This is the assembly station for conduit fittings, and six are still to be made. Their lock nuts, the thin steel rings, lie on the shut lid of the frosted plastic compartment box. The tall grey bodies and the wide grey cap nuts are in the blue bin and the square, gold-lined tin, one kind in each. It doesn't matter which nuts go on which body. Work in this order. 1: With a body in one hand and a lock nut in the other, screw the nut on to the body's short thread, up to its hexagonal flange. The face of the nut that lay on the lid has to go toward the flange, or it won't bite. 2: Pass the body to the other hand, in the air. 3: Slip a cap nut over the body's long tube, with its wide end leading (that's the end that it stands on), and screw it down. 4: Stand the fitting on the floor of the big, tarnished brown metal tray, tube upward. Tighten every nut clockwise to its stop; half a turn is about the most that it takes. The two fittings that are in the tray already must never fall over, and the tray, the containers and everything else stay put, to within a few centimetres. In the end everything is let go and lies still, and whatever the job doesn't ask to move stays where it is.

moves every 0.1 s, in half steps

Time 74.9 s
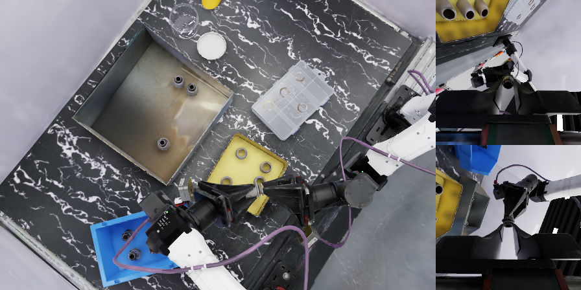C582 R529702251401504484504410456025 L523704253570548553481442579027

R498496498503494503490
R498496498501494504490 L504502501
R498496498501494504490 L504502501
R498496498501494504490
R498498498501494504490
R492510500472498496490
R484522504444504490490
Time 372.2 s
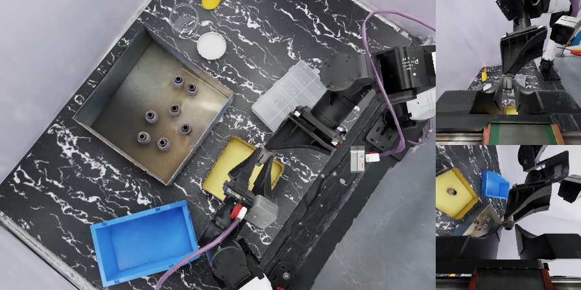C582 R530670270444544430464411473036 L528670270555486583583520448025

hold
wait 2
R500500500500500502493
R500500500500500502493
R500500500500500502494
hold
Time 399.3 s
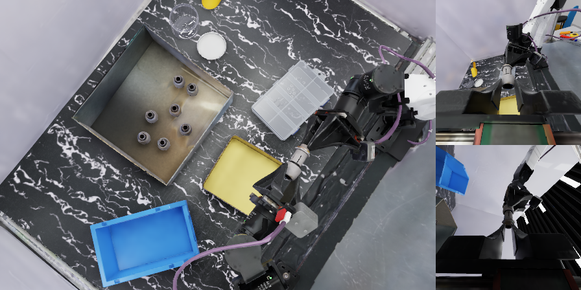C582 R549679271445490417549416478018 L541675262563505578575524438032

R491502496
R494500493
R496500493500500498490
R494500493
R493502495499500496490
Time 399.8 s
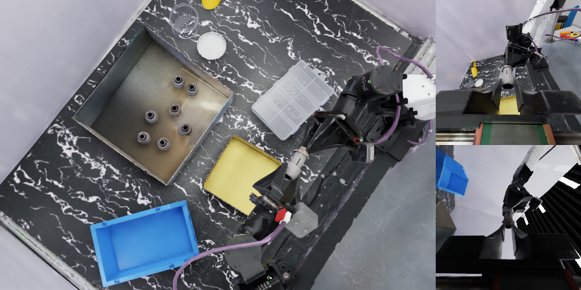C582 R549679270447491416549416478018 L541675262562505578575524438032

R491502496
R488502494499500496490
R490502492
R490502490
R490502490498504500490
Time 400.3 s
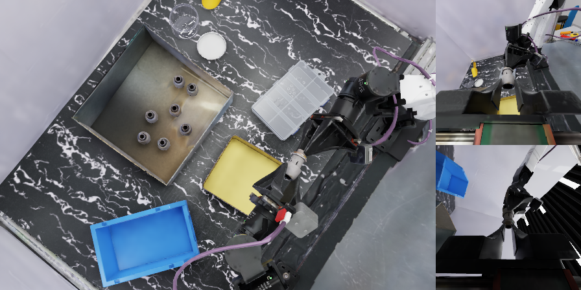C582 R547679268448491415549415479018 L541675262562505578575524438032

R489502488
R489502488498506502490
R491500488498506502490
R491502490498506502490
R500500500500500500490
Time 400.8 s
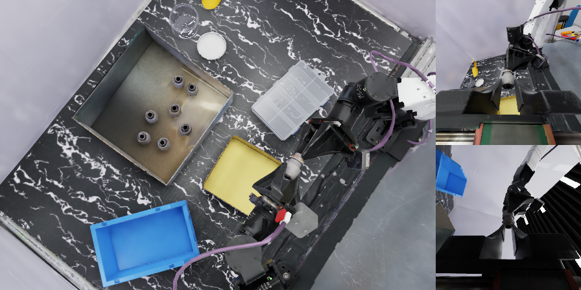C582 R546678266446490417550416478018 L541675262562505579576524439032

R500500500
R502500502 L504502499
L504502499
R499504496497498495490 L504502499
R494506493493498489490 L504502499
R491510488480496466490 L504502499
R489514486467494444490
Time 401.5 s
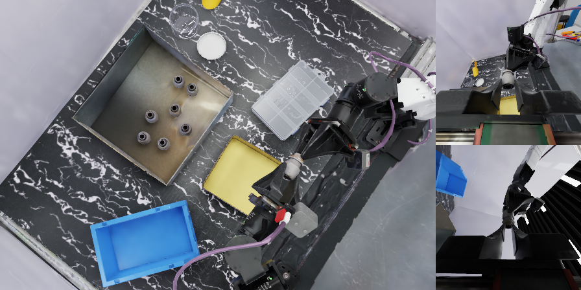C582 R546678266446489417549415479018 L541675262561505579576524439032

R490514484450488415490 L504502499
R496514482437484395490 L506502499
R502510483431480385490 L510502498
R506510482428480381490 L512502497
R506506482428480381490 L512502497
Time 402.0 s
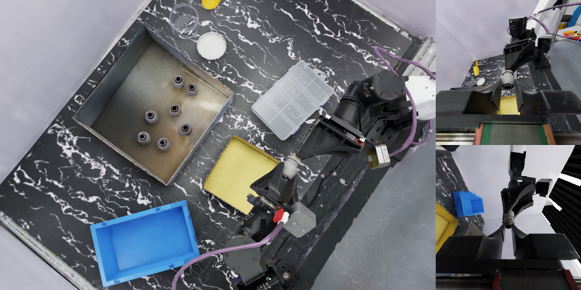C582 R545677266445487417500401515018 L540675262560505580577524441032

R508504482428478383490 L512502497
R509502484429478385490 L512502497
R509500484429476387490 L510504498
R509498484429476387490 L512504499
R507498486429476389490 L510504500
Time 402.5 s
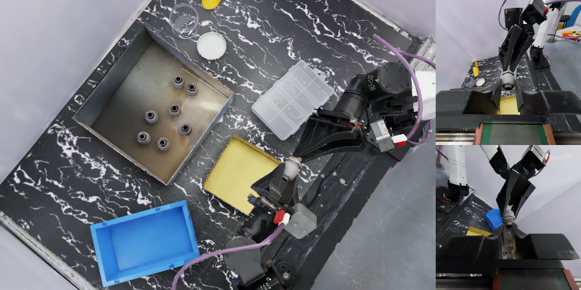C582 R545675266444486418445432549018 L540675262561505579576524440032

R506496490430476391490 L508504500
R506496492430476393490 L506504501
R505496495431478395490 L504504501
R507494494431478395490 L502504502
R505492497431478397490
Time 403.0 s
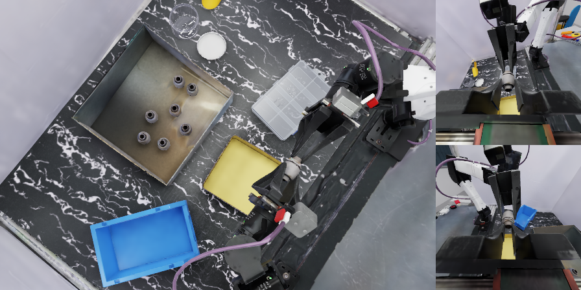C582 R543674266444486419418498557018 L541675262562505579576524439032

R503490497431478397490
R503490497432478399490
R503490497432480399490
R502490498430480399490
R500500500500500500490
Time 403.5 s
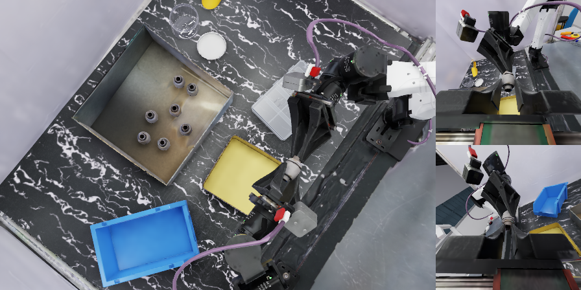C582 R542675267444487418430560539018 L541675262562505578576523439032

R500500500500500500490
R502498500509502512490
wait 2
R502496498488498482490
R502494498473494461490
R500494498464492449490
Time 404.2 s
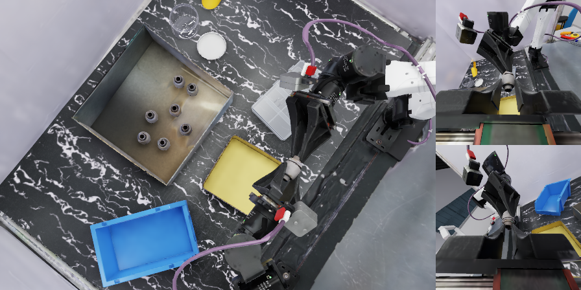C582 R542675267444487418430561538018 L541675262562505578575523439032

R500500500500500500490
R500500500500500500490
R500500500504502507490
hold
hold
R509498504500498502519 L503500493500502498490
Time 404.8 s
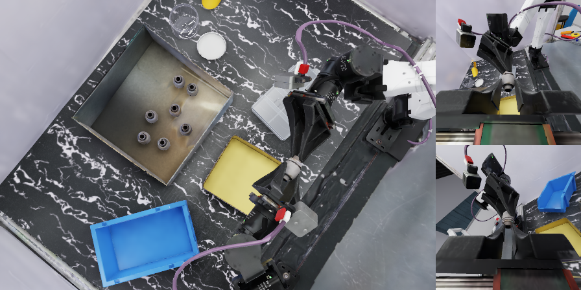C582 R542675267444487418435567534018 L541675262562505578575524439032

R518498508501496504519 L504502489500504498490
R530500522501496504518 L493508479492500494490
R541504534 L478514474486492491490
R538512542500500498500 L439546493453466472490
R536520541499502496500 L407576513419444453490
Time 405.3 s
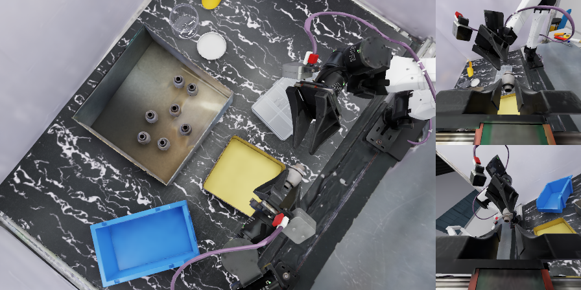C582 R545674272444486418432564535036 L541677259564508577575515436032

R526520525499500494500 L382598531394426442490
R519518512498498492500 L367604539380416441490
R515514503498498492500 L360616532373410447490
R513512501499498494500 L358620518371410456490
R511512502497500495500 L361612503374412469490
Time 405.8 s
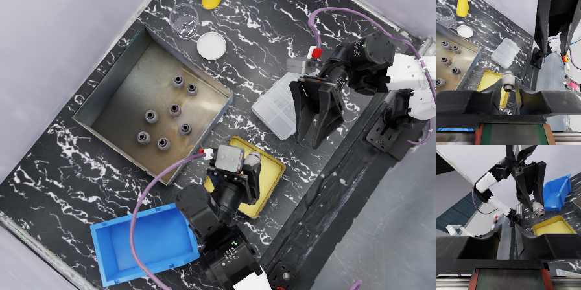C582 R547675274445487418432564535036 L520693269539546580589458480032

R511512502496500493500 L361608493376416479490
R509512502497500495500 L361608483380420488490
R507506503 L363606474384426496490
R502504502 L363602468391430507490
L364596463396436513490
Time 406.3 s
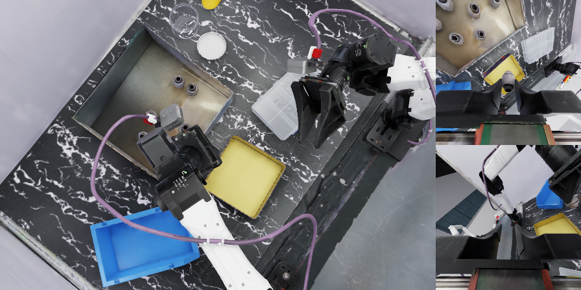C582 R548676275445487418434566534036 L498711276519586548581459541032

L366592463407442523490
L370588462414446530490
L379586472432454534490
L386580485446460535490
L417572488467474528490
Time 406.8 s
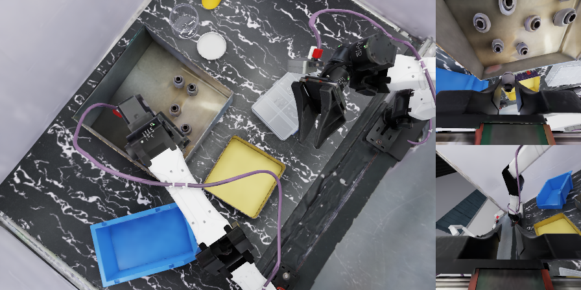C582 R548676275445487418433566534036 L477729280499599517571489570032

L444564490484484520490
L472550469486490509490
L480534468489492507490
L476500475494492512490
L475484479497492513490
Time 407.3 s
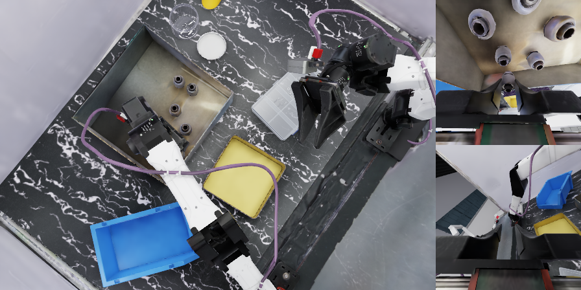C582 R548676275445487418433566534036 L477742278500600508569494572032

L473474482497492515490
L473468482499492515490
L475468479497492515490
L474468477497492513490
L477470481497494513490
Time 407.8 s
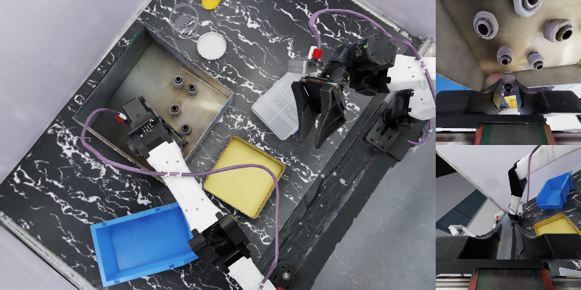C582 R548676275445487418433566534036 L476740278497600509569496573032

L482480484498496509490
L489494486497498505490
L493504487
L498510490
L501508496
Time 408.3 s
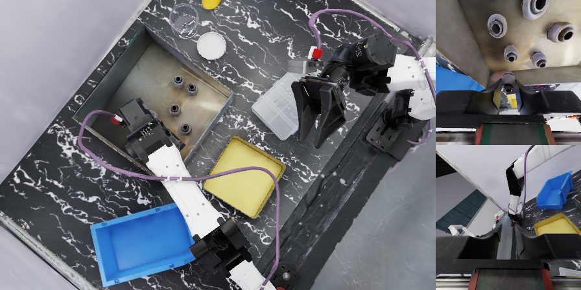C582 R548676275445487418433566534036 L474738276493599508568499574032

L502506500
L502504502
L502504502
L502504502
L502502502
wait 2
L495508507
L488512511502500502490
L487526513
L486540518505500503490
L487552515
L492562508500500500490
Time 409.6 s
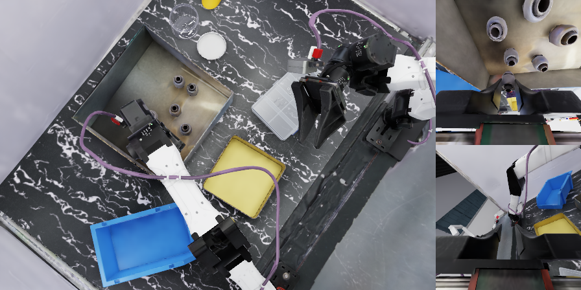C582 R548676275445487418433566534036 L474742276493599508568499574032

L493552504
L491542506500500500490
L493538504
L495530503
L496530501
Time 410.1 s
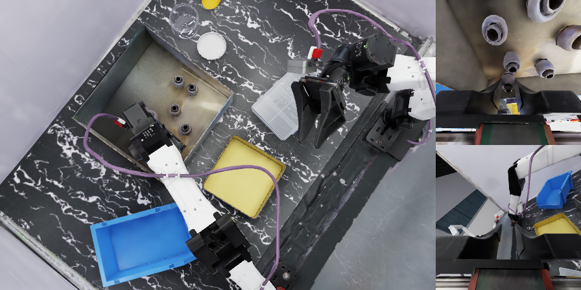C582 R548677275445487418433566534036 L474747276493599508567499574032

L498526500
L496518501498500498516
L498512498498500498516
L501500494495500497515
L506490488493500495500
